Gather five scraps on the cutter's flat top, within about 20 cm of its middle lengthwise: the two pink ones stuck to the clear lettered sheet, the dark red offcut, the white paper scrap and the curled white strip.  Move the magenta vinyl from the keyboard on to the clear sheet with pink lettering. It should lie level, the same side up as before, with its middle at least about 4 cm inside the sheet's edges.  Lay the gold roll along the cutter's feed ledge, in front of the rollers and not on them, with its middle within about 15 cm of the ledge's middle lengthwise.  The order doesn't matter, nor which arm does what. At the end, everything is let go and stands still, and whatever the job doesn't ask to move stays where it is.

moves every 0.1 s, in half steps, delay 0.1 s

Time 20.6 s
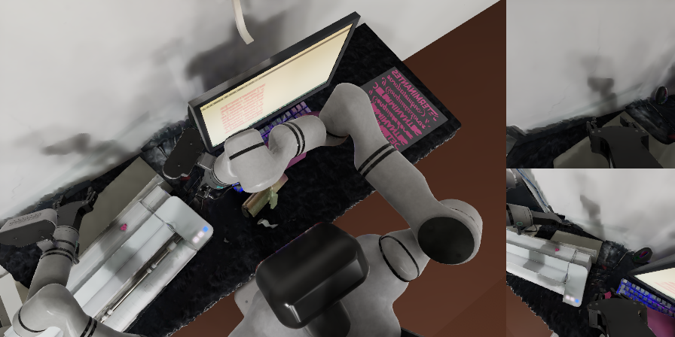C572 R464682296463592511538504592021e535627312 L385691294474560576595503530064e441671204

R371494442501490517490
R371498442499490516490
R374502446499492516490
R377502448498494518490
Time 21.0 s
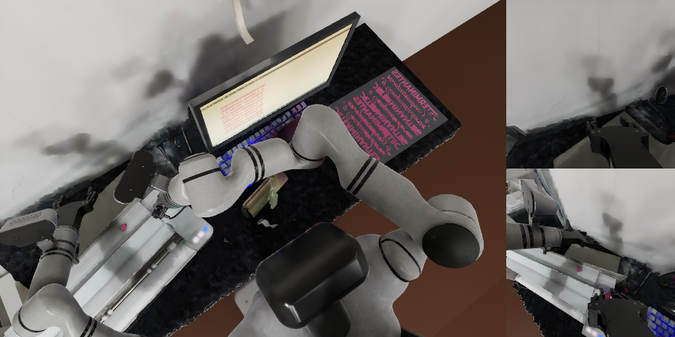C572 R438681285452588508531508595021e523626300 L385691294474560576595503530064e441671204

R409516460499496513490
R440530472499498509490
R469542486
R486548492
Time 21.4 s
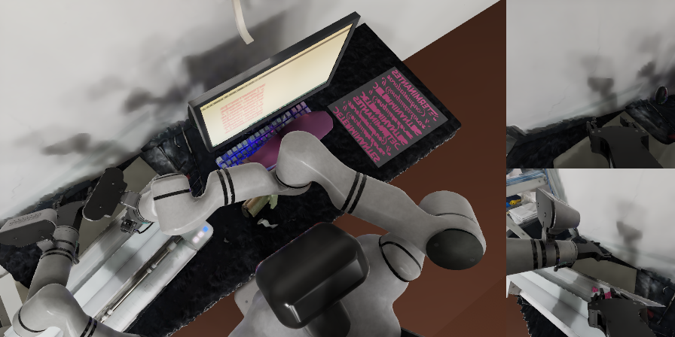C572 R421686279445583506528512595021e516626289 L385691294474560576595503530064e441671204

R497530498502500501514
R502512501500500500509
R499498502499500502507
hold
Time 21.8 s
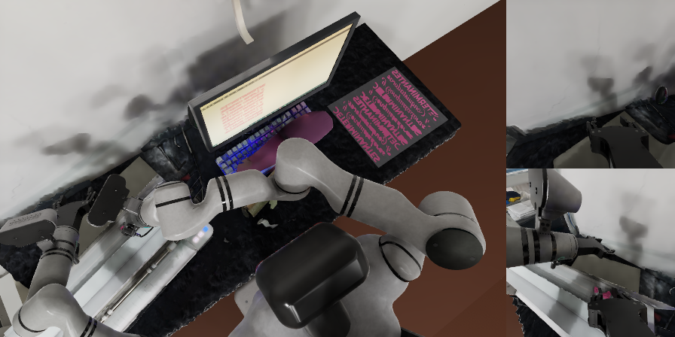C572 R420691278445583506528511595029e516629288 L385691294474560576595503530064e441671204

R498498503
R498498503
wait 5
R504476498498502499500
R508454498498506499500
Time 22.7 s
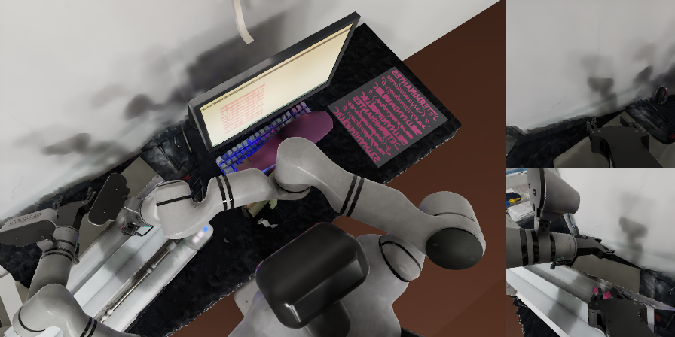C572 R421690278445583506529512595029e516629288 L385691294474560576595503530064e441671204

R521446492492518497507
R538452488488528493507
R556456490483540489515
R567456490480550490511
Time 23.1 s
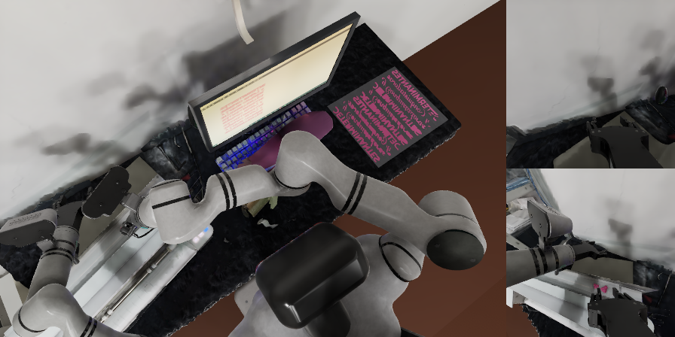C572 R426681277449586509545518587036e516624289 L385691294474560576595503530064e441671204

R572466498480554490517
R572474502480552490511
R574486513480552490516e511484521
R575496520479554492511e514492527
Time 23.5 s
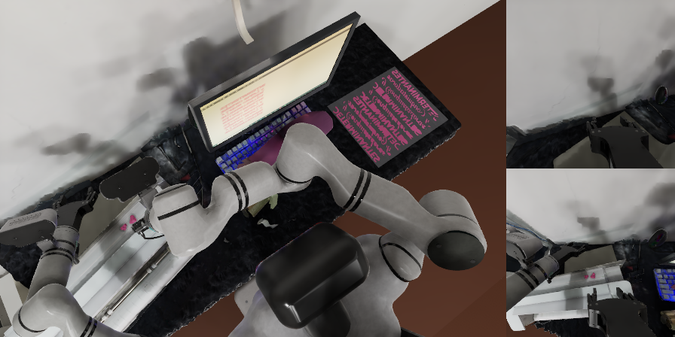C572 R441674276459590513577526559055e516620290 L385691294474560576595503530064e441671204

R575510535482556491507
R575520539482556491500
R576534549483556494500
R576544556483556494500
